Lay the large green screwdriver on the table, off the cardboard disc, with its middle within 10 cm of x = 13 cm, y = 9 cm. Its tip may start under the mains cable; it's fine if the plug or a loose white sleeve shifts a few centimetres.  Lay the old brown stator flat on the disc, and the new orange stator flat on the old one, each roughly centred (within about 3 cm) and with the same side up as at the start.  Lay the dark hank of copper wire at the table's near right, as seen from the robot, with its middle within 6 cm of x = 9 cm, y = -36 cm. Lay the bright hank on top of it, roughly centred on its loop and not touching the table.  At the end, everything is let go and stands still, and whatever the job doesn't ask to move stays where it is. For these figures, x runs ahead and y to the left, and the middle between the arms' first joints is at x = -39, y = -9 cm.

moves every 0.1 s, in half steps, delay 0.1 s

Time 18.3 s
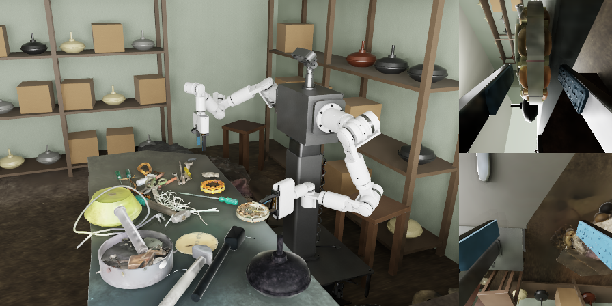C520 R460698809499600497463502593095e484660858 L530704636428500430501600500054e644709654

hold
L500500500500500500460
L500500500500500500460
L500500500500500500460
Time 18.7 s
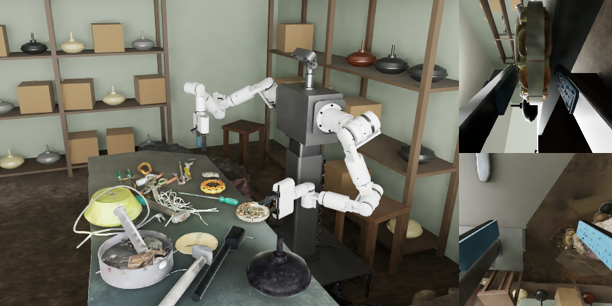C520 R460698809499600497463502593095e484660858 L530704636428500430500600500029e644709654

L500500500500500500471
L500500500500500500471
L500500500500500500471
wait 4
L500494500
L500488500499498502490
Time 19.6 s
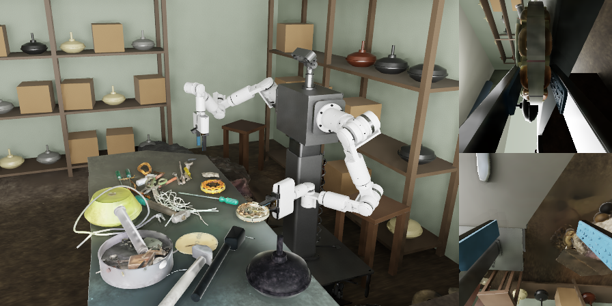C520 R460698809499600497463502593095e484660858 L530704636428501430501600500029e643709655

L496476501493494506490
L492464499491490507490
L485452494492482510490e460504558
L481450493490474509490e439502569
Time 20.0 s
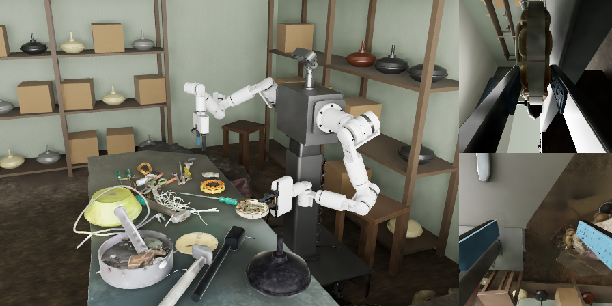C520 R460698809499600497463502593095e484660858 L529698635434495425497600495029e637710661

L476436485497472503490
L469422474506474500490
L461428462514478497490
L453436453517484494490e382486508
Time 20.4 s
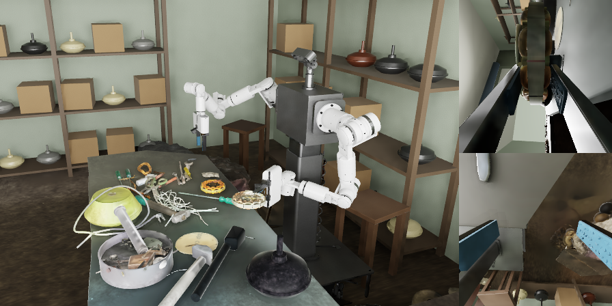C520 R460698809499600497463502593095e484660858 L522685629450498413501600497030e620708672

L442456445517490494490e380488467
L433472439517496494490
L432488437517502494490
L430498434517504495490e423482431
